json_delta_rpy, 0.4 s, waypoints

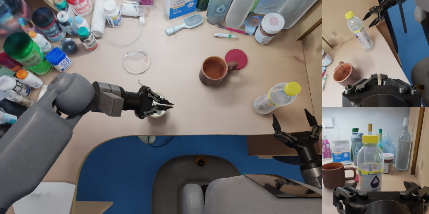R 308 -211 132, 96 14 -24, 15 -99 2, 103. L 312 179 191, 6 -78 -63, -89 23 -38, 7. Camera 152 195 855, 23 2 -97, 1 -100 -2

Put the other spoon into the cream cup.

{"left": {"position": {"x": -0.2, "y": -0.1, "z": -55.8}, "rotation": {"roll": -1.6, "pitch": 0.7, "yaw": -0.6}, "grip": 0.00}}
